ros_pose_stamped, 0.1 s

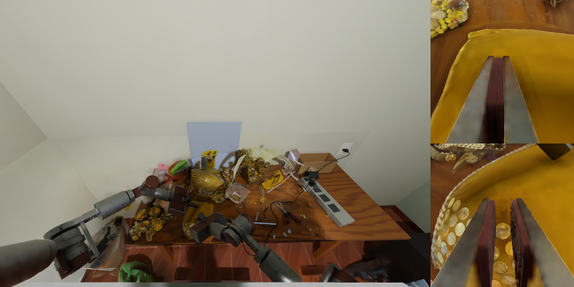R 427 95 80, 52 53 -67, 61 -78 -15, 9. L 526 113 53, 2 -83 -56, -100 -2 0, 0. Base. Camera 58 1 876, 80 0 -61, 0 -100 0
right_pose: {position: {x: 0.4271, y: 0.0949, z: 0.0802}, orientation: {x: -0.874, y: -0.269, z: -0.356, w: 0.193}}
right_gripper: {position: 0.0087}
left_pose: {position: {x: 0.5256, y: 0.1132, z: 0.0526}, orientation: {x: 0.632, y: -0.617, z: 0.335, w: 0.327}}
left_gripper: {position: 0.0000}
base: {forward: 0.0000, left: 0.0000, turn_left: 0.000}

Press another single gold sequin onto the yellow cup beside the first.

right_pose: {position: {x: 0.4274, y: 0.0953, z: 0.0801}, orientation: {x: -0.874, y: -0.269, z: -0.356, w: 0.193}}
right_gripper: {position: 0.0046}
left_pose: {position: {x: 0.5256, y: 0.1132, z: 0.0528}, orientation: {x: 0.632, y: -0.618, z: 0.335, w: 0.327}}
base: {forward: -0.0001, left: 0.0000, turn_left: -0.001}
